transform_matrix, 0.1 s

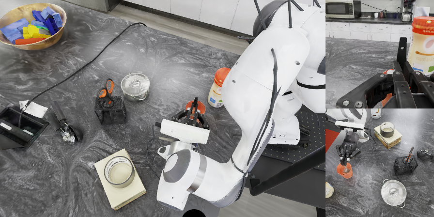R 342 155 114, -1 -100 -9, -100 1 0, 10. Camera 344 576 737, 14 -52 -84, -96 -27 0
matrix: 0.003 -1.000 -0.012 0.342 -0.093 0.012 -0.996 0.155 0.996 0.004 -0.093 0.114; gripper: 0.010

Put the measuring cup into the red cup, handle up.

matrix: 0.001 -1.000 -0.030 0.337 -0.124 0.029 -0.992 0.151 0.992 0.005 -0.124 0.104; gripper: 0.000
